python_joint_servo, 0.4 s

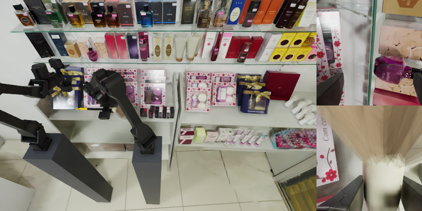R joints 49 123 73 -41 17 143, 274 -17 99, 21 -20 -96, -97 4 -22, 26. L joints -4 77 26 36 7 -94, 390 210 303, 95 -19 -26, 27 5 96, 60. Camera -341 -323 906, 63 2 -78, 3 -100 0
right.servo_j([0.862, 2.143, 1.273, -0.719, 0.294, 2.503])
right.gripper.move(0.026)
left.servo_j([-0.073, 1.336, 0.454, 0.626, 0.118, -1.644])
left.gripper.move(0.060)

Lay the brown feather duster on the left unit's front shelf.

right.servo_j([0.848, 2.201, 1.266, -0.649, 0.289, 2.480])
right.gripper.move(0.000)
left.gripper.move(0.061)
